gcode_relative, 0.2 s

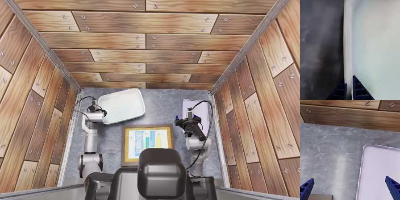R 439 -233 226, 81 9 -58, 14 -99 3, 103. L 494 389 68, 43 13 -89, 28 -96 0, 10. Camera 62 21 1270, 42 -1 -91, 1 -100 2

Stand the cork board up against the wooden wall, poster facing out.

T2 G91 G1 X-17.8 Y12.7 Z0.3 A-0.2 B0.0 C5.4 S0.0
